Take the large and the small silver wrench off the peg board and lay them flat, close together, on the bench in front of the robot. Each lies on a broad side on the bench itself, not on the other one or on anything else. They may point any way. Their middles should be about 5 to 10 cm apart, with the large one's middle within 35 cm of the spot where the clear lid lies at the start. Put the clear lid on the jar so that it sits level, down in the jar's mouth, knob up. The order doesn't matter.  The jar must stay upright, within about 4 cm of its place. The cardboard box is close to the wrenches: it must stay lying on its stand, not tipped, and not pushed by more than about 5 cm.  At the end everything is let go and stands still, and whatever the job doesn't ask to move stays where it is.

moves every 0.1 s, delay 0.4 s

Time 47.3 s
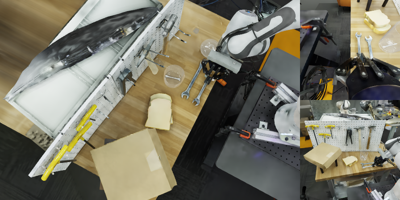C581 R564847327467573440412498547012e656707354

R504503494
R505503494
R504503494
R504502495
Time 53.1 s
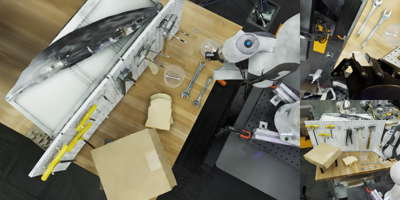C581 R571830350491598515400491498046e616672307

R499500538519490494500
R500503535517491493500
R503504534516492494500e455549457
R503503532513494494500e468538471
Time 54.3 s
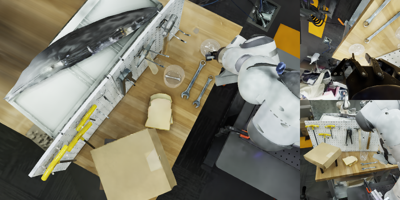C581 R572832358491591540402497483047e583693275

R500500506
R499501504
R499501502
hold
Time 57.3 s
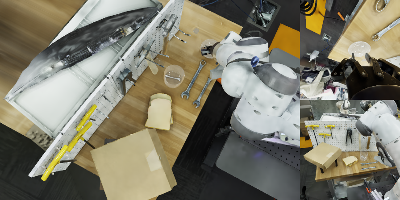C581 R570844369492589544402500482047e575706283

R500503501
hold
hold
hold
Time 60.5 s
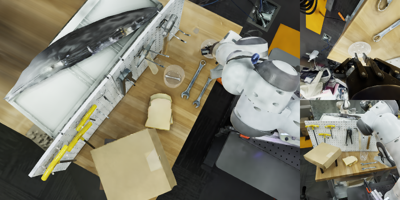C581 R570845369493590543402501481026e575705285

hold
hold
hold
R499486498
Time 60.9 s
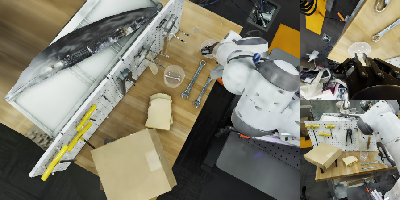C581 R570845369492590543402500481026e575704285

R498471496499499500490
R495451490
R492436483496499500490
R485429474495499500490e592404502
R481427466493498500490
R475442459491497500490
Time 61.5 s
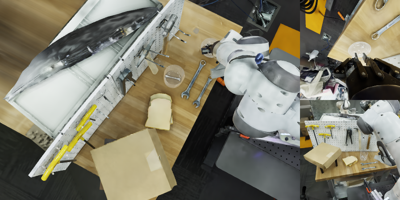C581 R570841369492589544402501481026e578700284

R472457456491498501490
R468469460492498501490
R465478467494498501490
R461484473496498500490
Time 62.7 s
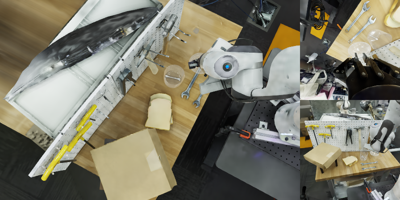C581 R551813342494595531403501477026e619666283

R464496500
R468502507
R471506511
R474509513
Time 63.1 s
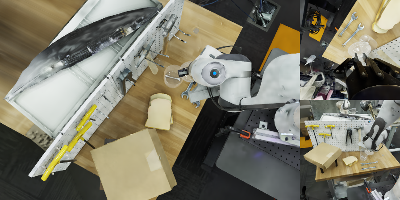C581 R541811333493596527403500477026e617667282

R475510513502500499490
R475510513
R475509513
R475509512
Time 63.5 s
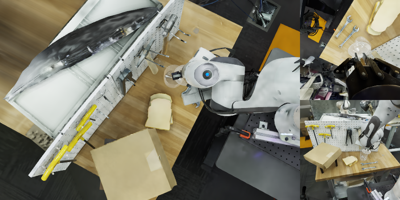C581 R536811330493597525403499476026e615668281

R476509511
R478507510
R481506510
R482505511
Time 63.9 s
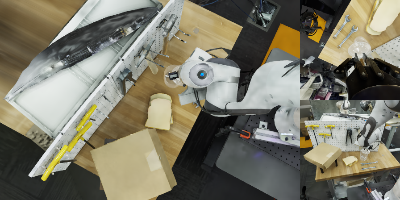C581 R533813330494597525403500477026e611670279

R483504510
R483503510
R483503510
R485503509
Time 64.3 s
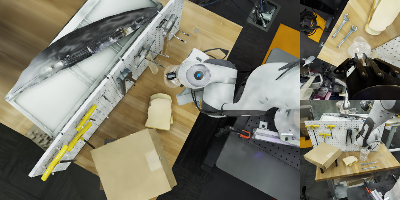C581 R532814331495597526403501477026e609671279

R490504507
R495503504
R498501501
hold
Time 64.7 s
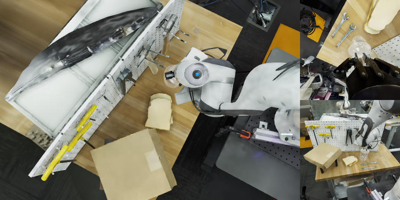C581 R529814332494596526403500477026e608672279

R501497498
R501497498
R502497498
R502497498
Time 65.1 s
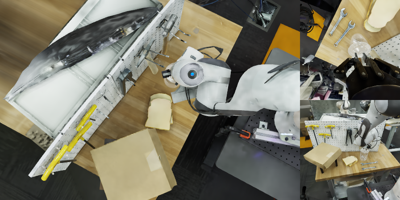C581 R527816334495596528403501476026e604674278

R502498498
R502498498
R502498498
R503498498
R503498498
R504499498
R504500499
R503500500
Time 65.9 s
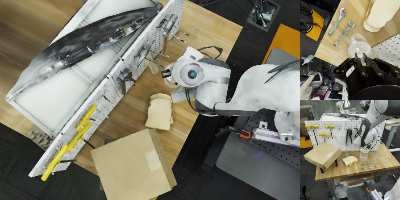C581 R527815334494596528403501476026e604674278

R502500500
hold
hold
hold
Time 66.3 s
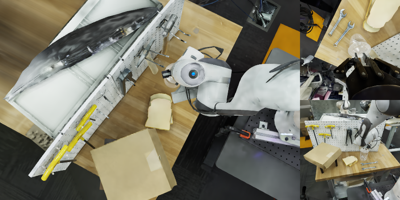C581 R527815333494596527403500477026e605673278

R499505499
R499508499
R498511498
R497510499
R496512499
R495514500
R495517501
R495518502
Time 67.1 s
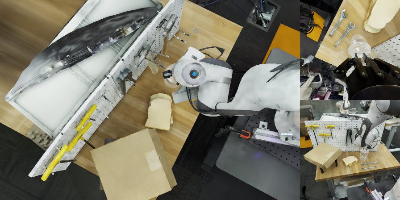C581 R528815333494596526403501476026e605673278

R496516503
R496513504
R495510504
R495509504
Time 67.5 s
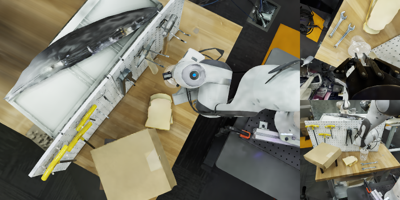C581 R528817331494596526403500476026e605673278

R495508504
R495508504
R495506503
R495503503
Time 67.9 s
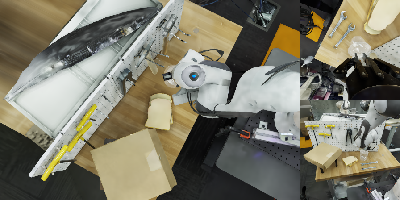C581 R528818331494596526403500476026e603674278

R495501502
R496499501
R499498500
R501498499
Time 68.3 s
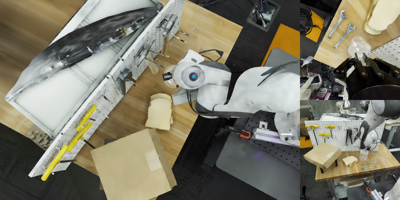C581 R528820332494596526403500476026e602675278

R502498499
R502499499
R502499499
R502499499
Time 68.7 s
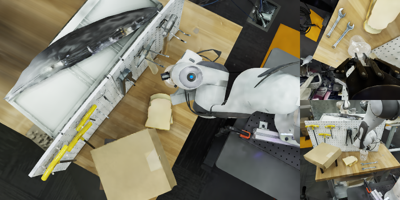C581 R526821332494596527403500476026e600676277

R502499499
R502499499
R502499499
R502499499
R502499499
R501498499
R501498499
R501498499
R501498499
R500500501
R500501503
R499503505
R498504506
R497506506
R495506507
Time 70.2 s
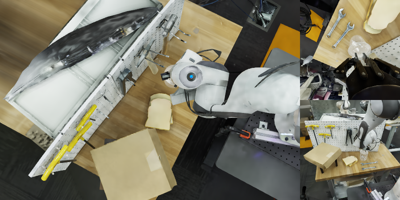C581 R527820333494596527403501476026e601676277

R494508506
R493510505
R493512503
R493515502
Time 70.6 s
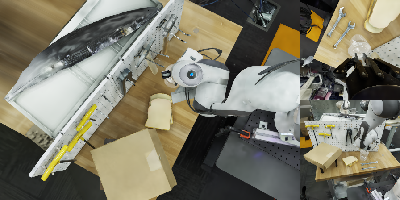C581 R527821334495596527403501477026e600676278

R493514503
R493516503
R494517504
R494516504
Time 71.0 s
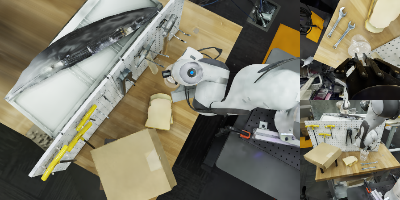C581 R528821334495597525403501478026e600676279

R495514505
R496514505
R496514505
R496514505
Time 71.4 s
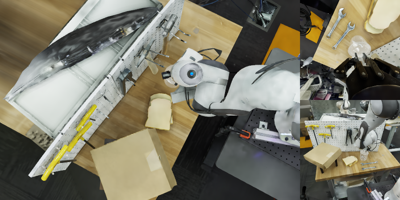C581 R527823334494597525403500478026e599677279

R496514505
R497514504
R497514503
R500500500500500500490
R500500500
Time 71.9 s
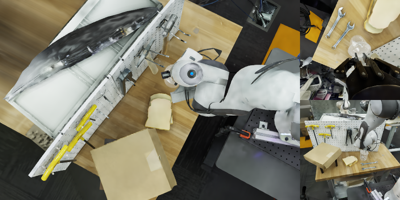C581 R527823334494596525403499477026e599677279

hold
hold
R500500501501500500490
R500500502502500500490
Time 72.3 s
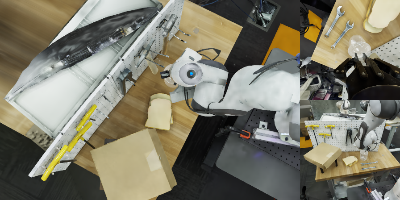C581 R526823334493596526403499477026e598678279

R500500502503500500490
R500500503504500500490
R500499504505500500490
R499499504506500500490
R498499503505500500490
R498498503504500500490
R498498503504500501490
R498498503503500501490
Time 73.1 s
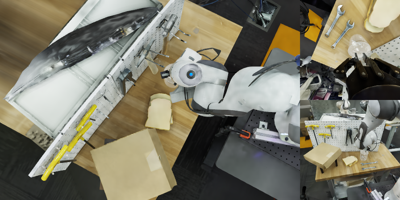C581 R526823335493596527403500477026e598678278

R498498503503500501490
R499498502
R499498501
hold
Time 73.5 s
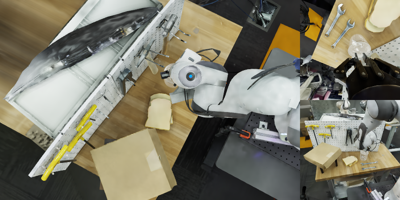C581 R526823335494596529403501476026e597679277

hold
hold
hold
R501501500502500500490
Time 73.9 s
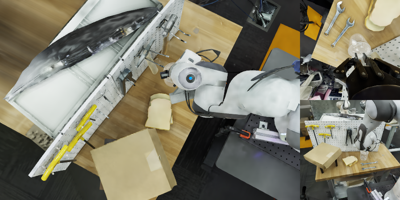C581 R526823335493595531403501477026e597679276

R501502500504500501490
R501503500505501501490
R502505498506501501490
R502506498505500501490
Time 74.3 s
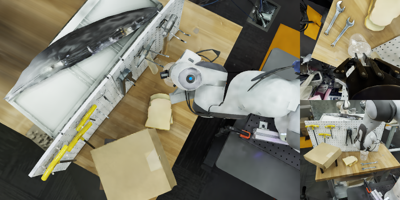C581 R525823336493595531403501476026e597679275

R503506498505500501490
R503506499504500501490
R504506500503500501490
R504506499503500501490
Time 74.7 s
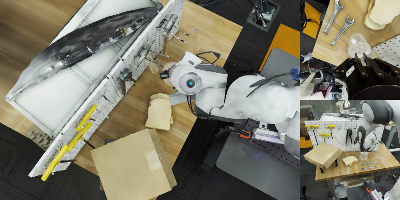C581 R525823336492593536403500477026e596680271

R504505499503500500490
R504504499
R504505499
R505505499
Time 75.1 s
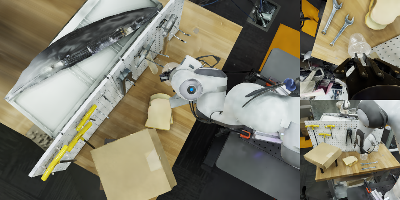C581 R525824335491591540403500477026e594683267

R505505500
R505505500
R505505499
R504505499
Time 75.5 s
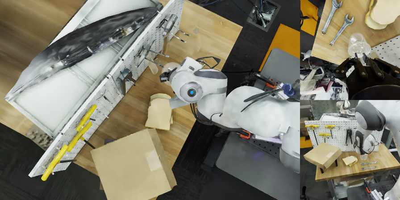C581 R525824335490590542403500477026e594684265

R504505499
R503502500
R501500500
R501500500500500499516
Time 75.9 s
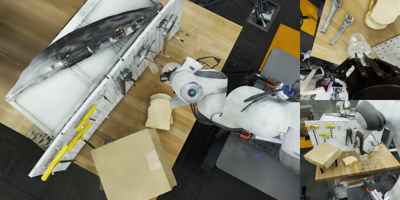C581 R525824335490590542403500477026e594684265

R501500500500500499516
R501500500500500499516
R501500500500500500511
hold
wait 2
